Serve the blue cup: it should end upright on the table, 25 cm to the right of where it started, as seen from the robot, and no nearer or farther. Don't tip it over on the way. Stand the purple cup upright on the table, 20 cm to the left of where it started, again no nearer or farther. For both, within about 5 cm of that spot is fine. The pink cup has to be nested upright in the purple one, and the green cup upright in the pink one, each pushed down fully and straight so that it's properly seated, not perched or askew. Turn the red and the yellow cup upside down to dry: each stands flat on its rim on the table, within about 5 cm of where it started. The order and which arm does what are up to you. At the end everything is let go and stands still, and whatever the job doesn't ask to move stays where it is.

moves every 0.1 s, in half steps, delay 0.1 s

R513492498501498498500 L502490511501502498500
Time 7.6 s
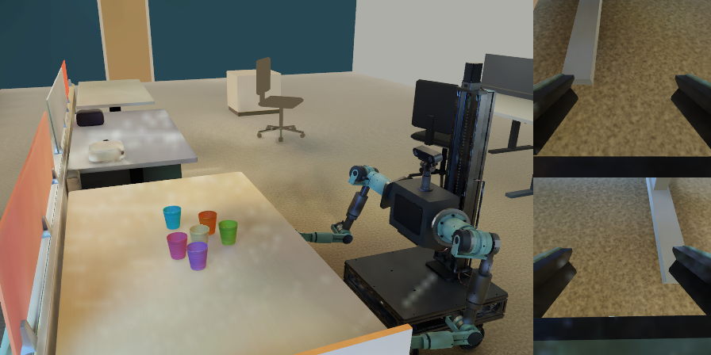C521 R481858792432568474465500594077e610812845 L570869592431568476466499594077e703814637 E500512

R531488492502496494500 L510480519499504497500
R552474487505492493500 L515466540500510494500
R571464485505490491500 L519456554501514492500e516494474
R583458483507488488500 L520446567501516492500e513492471
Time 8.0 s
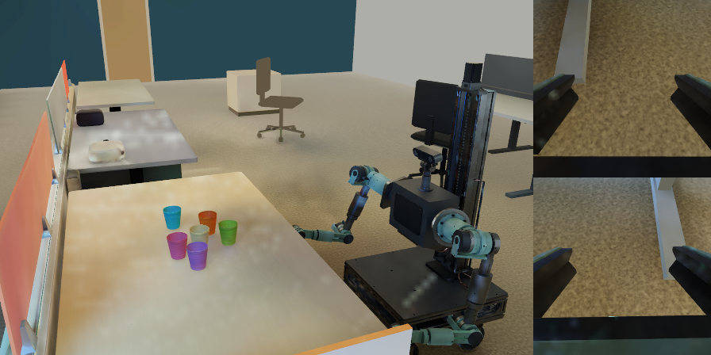C521 R488853790434570473462500593077e611812845 L571863600431570480472500596076e704814636 E500512

R592452480507486488500 L524438575500516489500
R595450479507486488500 L525438577500518487500
R595448479507486488500 L523438578502518490500
R593450478507486488500 L523438578502518490500
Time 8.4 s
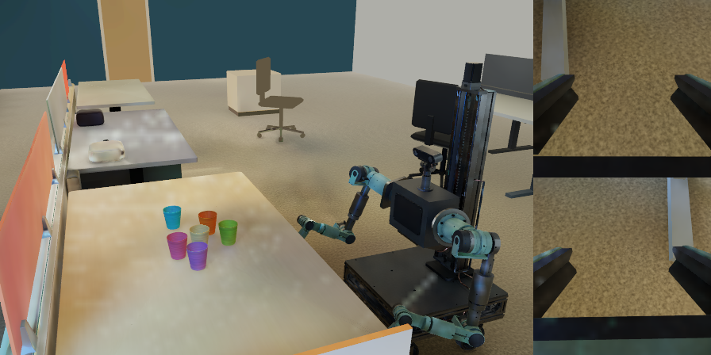C521 R506842787443578472454499589077e613813845 L576851617436576489485502599076e703813632 E500512

R595448479507486488500 L524438579500518489500e464496483
R594448481507486486500 L523436577500518489500e452494485
R592450480507486486500 L521436576502518490500
R586454480506488489500 L520434580502518490500
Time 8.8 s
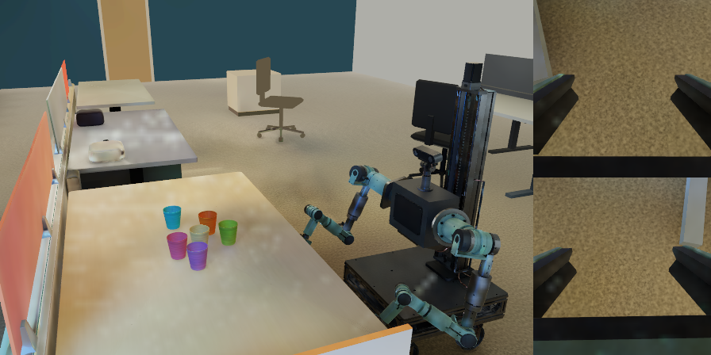C521 R526831783454584471446499584077e610812841 L581838635441581498500502600076e694812631 E500512

R578458484506488489500 L520434580500518489500
R557470489505490491500 L518440573501516492500
R539480491504494495500 L515446563501514492500
R523492496 L511462545500510494500e444486503
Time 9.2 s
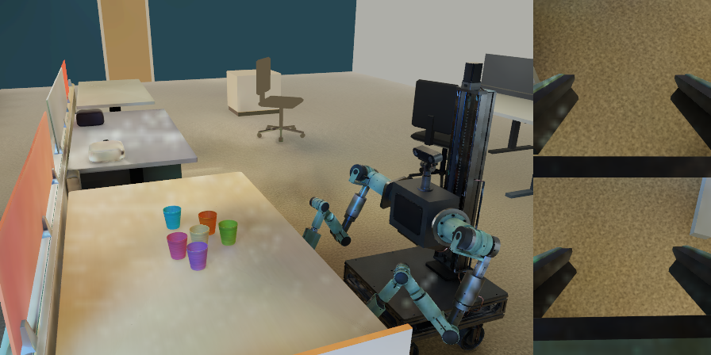C521 R539823780462588471440500580077e605811835 L585825651448585506513501599076e679810633 E500512

R511498500e491498514 L509474529501506496500e463488495
R506502500e492500516 L507488511
R506502502 L502496501
R506502500
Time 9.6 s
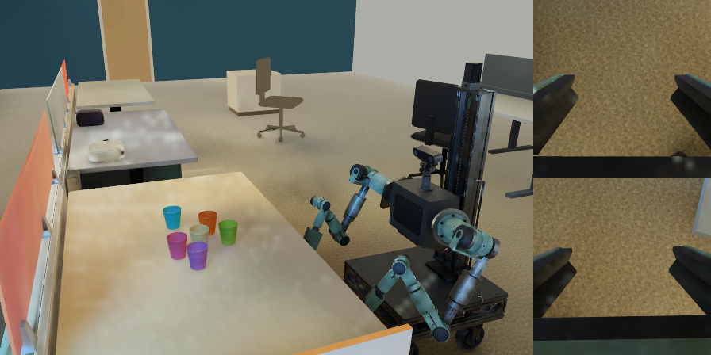C521 R541822779462588471440500580077e603810835 L586820658451586509518500598076e671808634 E500512

R506502500
R504502499 L501500496
L503500497
hold
hold
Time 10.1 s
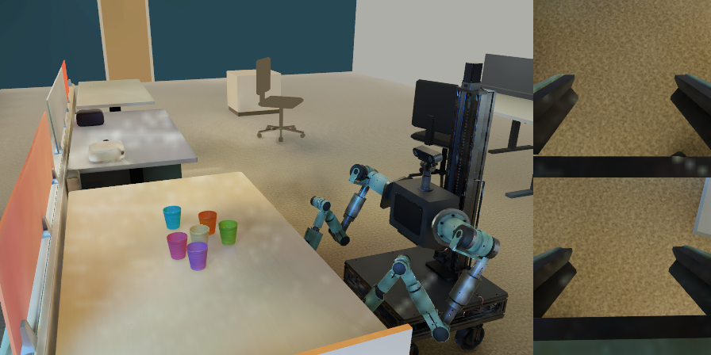C521 R541822779462588471439500579077e603810836 L586820658450586509518500598076e671808634 E500512

hold
R500486500e501486503 L501486498e501486498
R500472500e501472503 L500472500e500472500
R500464500e502466501 L500464500e500464500
R500464500e502466501 L500464500e500464500
R500464500e502466501 L500464500e500464500
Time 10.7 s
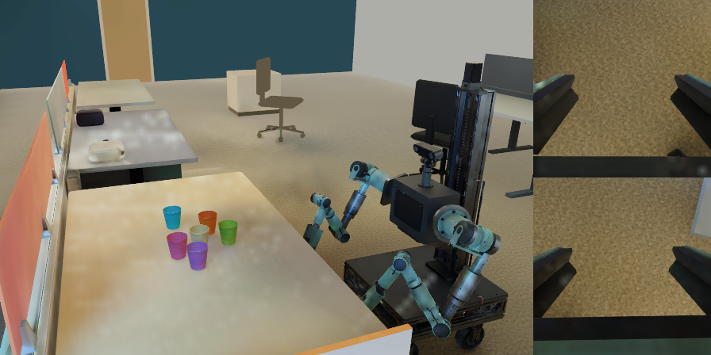C521 R541817779462588471439500579077e603805836 L586815658451587509518500598076e671803634 E500512

R500464500e501466503 L500464500e500464500
R500464500e501466503 L500466500e500466500
R500464500e502466501 L500464500e500466500
R500466500e511462506 L498466499e508460501
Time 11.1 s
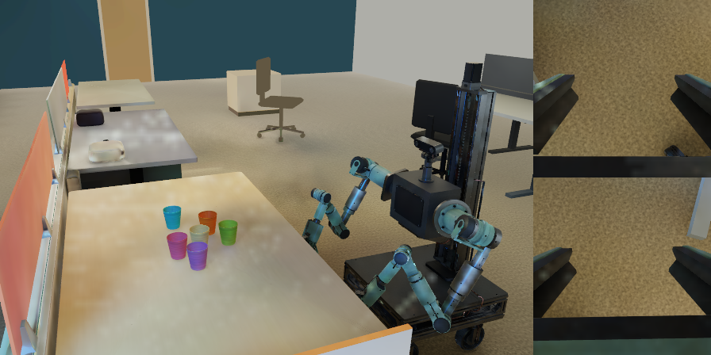C521 R542810779463588471439500579077e603799835 L586808658451587509518500598076e670797634 E500512

R500464500e510458508 L500464500e508458501
R500464500e503462503 L503464499e502462501
R500464500e501464503 L501464498e500464500
R500464500e502466501 L500464500e498464499
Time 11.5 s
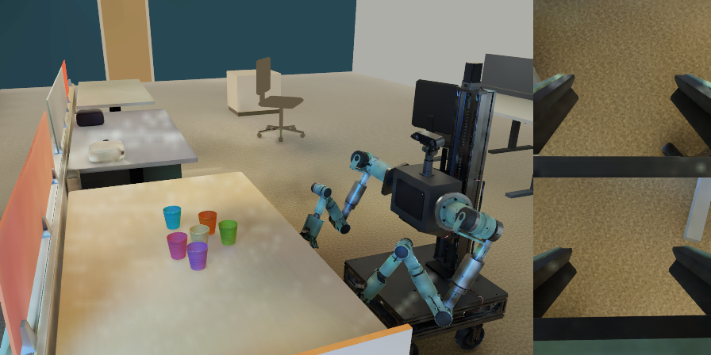C521 R541803779462588471439500579077e603791835 L586801658451587510518499598076e671789634 E500512

R500464500e502466501 L500464500e498464499
R500464500e501466503 L500464500e498464499
R500464500e502464501 L500464500e500464500
R500464500e502466501 L500464500e500464500
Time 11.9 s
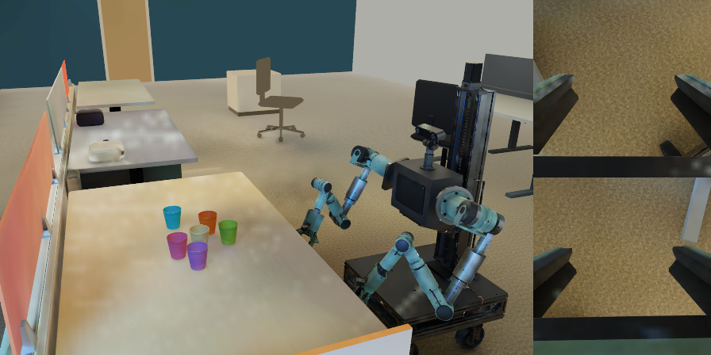C521 R542796779462588471439500579077e603784836 L586794658451587510518500598076e671782634 E500512

R500464500e502466501 L500464500e498464499
R500464500e502466501 L500464500e497464501
R500464500e501466503 L500464500e499464502
R500464500e501466503 L500464500e500464500
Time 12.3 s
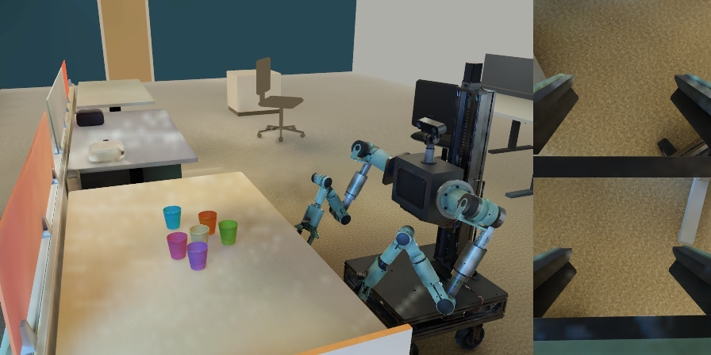C521 R542789779462588471439500579077e603777836 L586787658451587510518500598076e671775634 E500512

R500464500e502466501 L500464500e498464499
R500466500e502466501 L500464500e498464499
R498464499e502466501 L500464500e500464500
R500464500e502464501 L500464500e500464500
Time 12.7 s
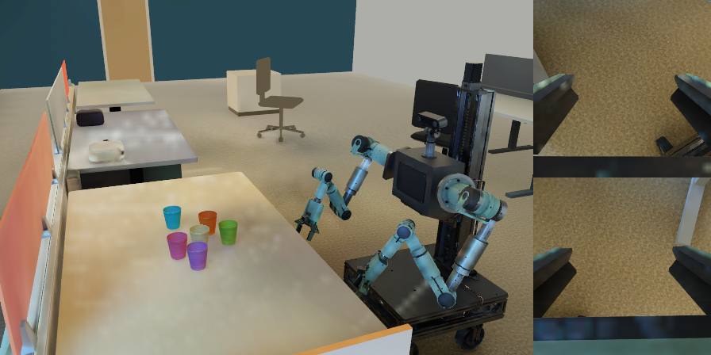C521 R542782779463588471439500579077e603770836 L586780658451587510518500598076e671768634 E500512

R500464500e501466503 L500464500e500464500
R500464500e499466502 L501464498e500464500
R500464500e500466500 L500464500e500464500
R500464500e502466501 L500464500e499464502
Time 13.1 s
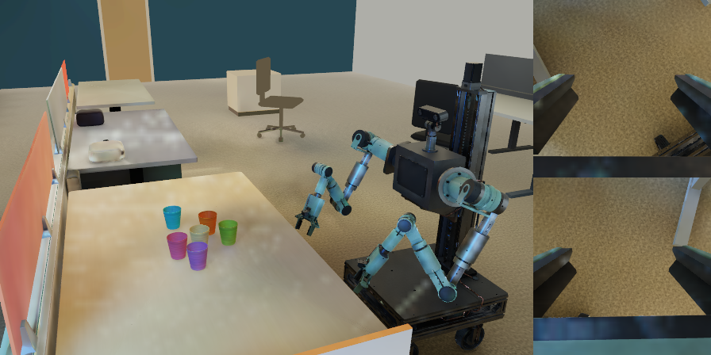C521 R542775779463588471439500579077e603763836 L586773658451587510518500598076e671761634 E500512

R500464500e502466501 L500464500e500464500
R500464500e502466501 L500464500e498464499
R499464497e502466501 L500464500e498464499
R500464500e501466503 L500464500e500464500
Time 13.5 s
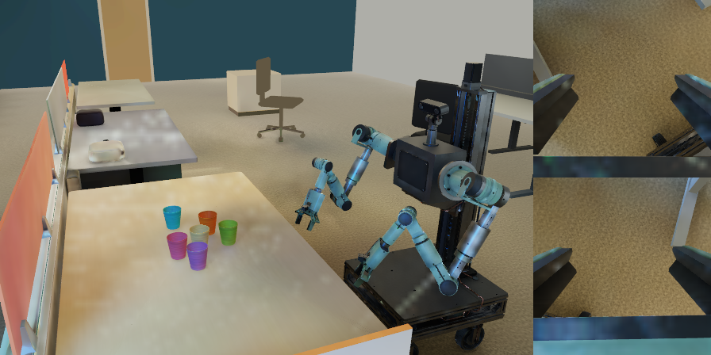C521 R542768779463588471439500579077e603756836 L586766658451587509518500598076e671754634 E500512

R500464500e501466503 L500464500e499464502
R500466500e501466503 L500464500e500466500
R500464500e501466503 L500464500e498464499
R500464500e500466500 L500464500e500464500
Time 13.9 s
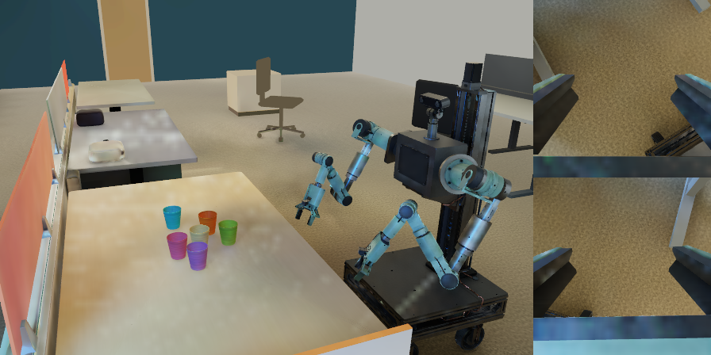C521 R542761779463588471439500579077e603749836 L586759658451587509518500598076e671747634 E500512

R500464500e502466501 L500464500e500466500
R500464500e502466501 L500466500e500464500
R500464500e502466501 L500464500e500464500
R500464500e501466503 L500464500e498464499
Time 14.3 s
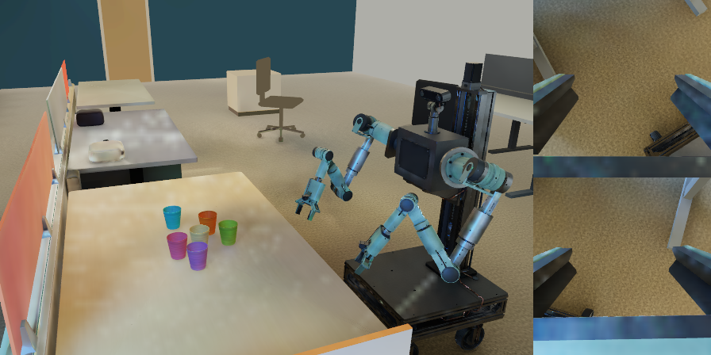C521 R542754779463588471439500579077e603742836 L586752658451587510518500598076e671740634 E500512

R499466502e501466503 L500464500e498464499
R498464499e501466503 L500464500e497464501
R498464499e500464500 L500464500e499464502
R500464500e502466501 L500464500e498464499
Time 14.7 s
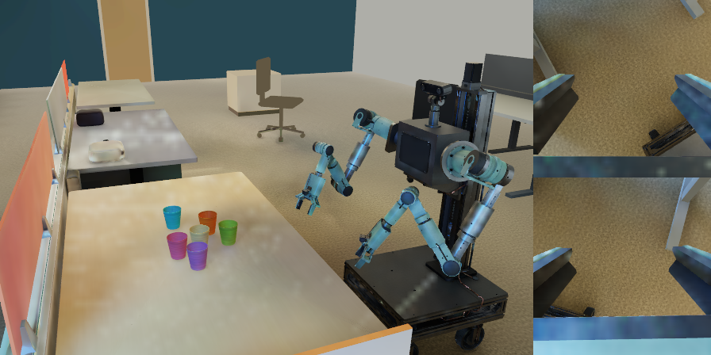C521 R542747779463588471439500579077e603735836 L586745658451587510518500598076e671733634 E500512

R500464500e502466501 L500464500e498464499
R500464500e501466503 L500464500e500464500
R500464500e501466503 L500464500e500464500
R500464500e502466501 L500464500e500464500
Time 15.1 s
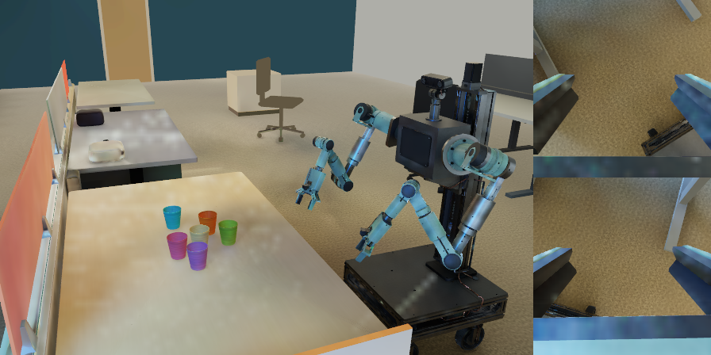C521 R542740779463588471439500579077e603728836 L586738658451587510518500598076e671726634 E500512

R500464500e502466501 L500464500e498464499
R500464500e501466503 L500464500e500464500
R500464500e501466503 L500464500e499464502
R500464500e502466501 L501464498e499466502
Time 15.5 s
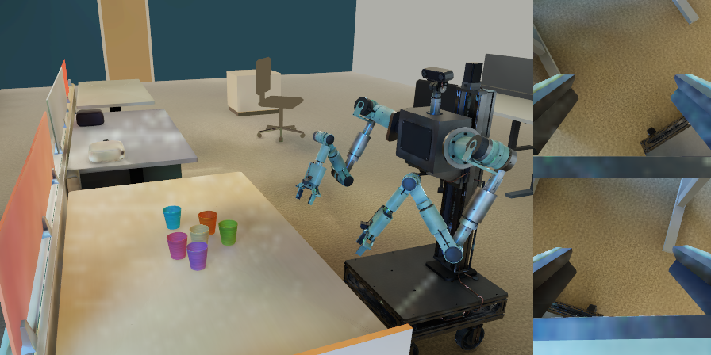C521 R542733779463588471439500579077e603721836 L586731658451587510518500598076e671719634 E500512

R500464500e502466501 L500464500e498466499
R500466500e510462508 L498466499e508460501
R502464501e510458508 L500464500e508458501
R500464500e505462504 L500464500e502462501
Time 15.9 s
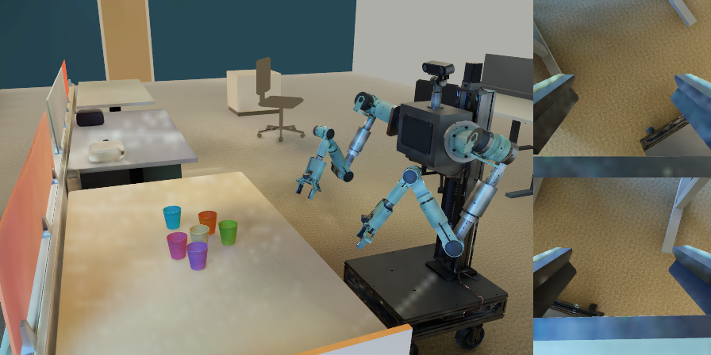C521 R542726779463588471439500579077e603715835 L586724658451586509518500598076e670713634 E500512

R500476500e501476503 L500476500e498476499
R500490500e501492503 L500490500e498490499
Re504498501 Le500498500
Re504498501 Le500498500
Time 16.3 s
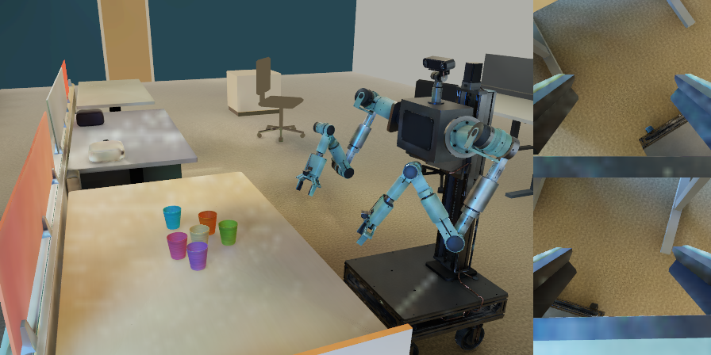C521 R542722779462588471439500579077e603710835 L586720658451587509518500598076e671708634 E500512

Re503498503 Le500498500
Re503498503 Le500498500
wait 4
R500486500e501486503 L500484500e500484500
R500472500e501472503 L500470500e500470500
R500464500e502464501 L500464500e500464500
R500464500e502466501 L500464500e500464500
R500464500e502466501 L500464500e500464500
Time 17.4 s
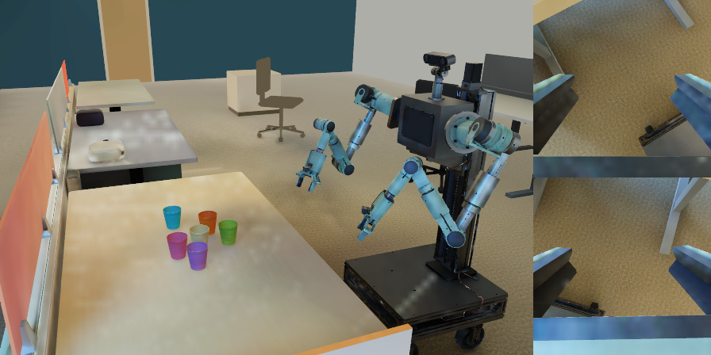C521 R542717779462588471439500579077e603705835 L586715658451587509518500598076e671703634 E500512

R500464500e501466503 L500464500e498464499
R500464500e499466502 L500464500e500466500
R499464502e502466501 L500464500e500466500
R500466500e511460506 L500466500e508460501
